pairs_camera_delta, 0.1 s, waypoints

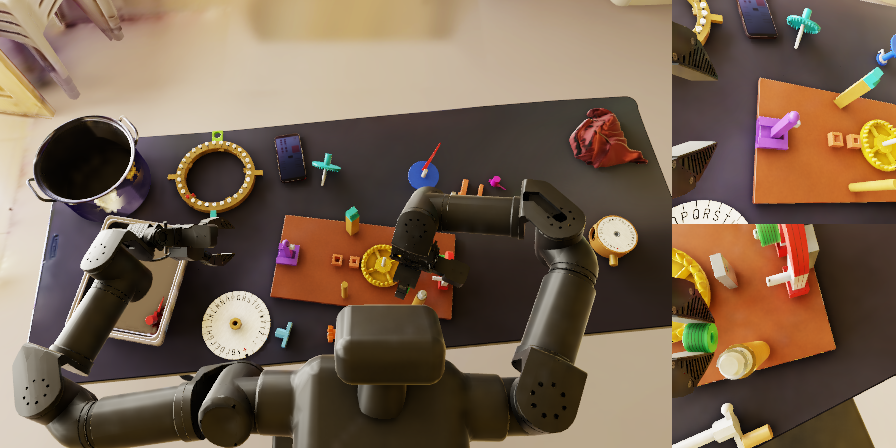R 175 160 1303, 2 40 92, -39 85 -36, 27. L -266 43 1256, 46 1 89, 1 100 -2, 59. Camera 1351, -2 -39 -92

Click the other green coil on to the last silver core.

R: position x=+54 y=-73 z=+5 rotation rx=+0.4 ry=-4.1 rz=-9.1 grip=-27 | L: position x=+1 y=-1 z=+0 rotation rx=+0.2 ry=-0.1 rz=-0.1 grip=+1
